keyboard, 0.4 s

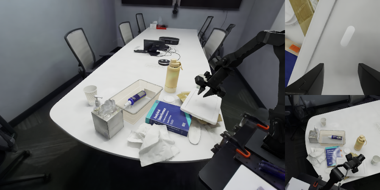R 370 470 697, -36 92 15, 92 38 -12, 34. Camera 602, 2 57 82, 100 -3 0

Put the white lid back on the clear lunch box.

> d76 f31 s58 k10 e19
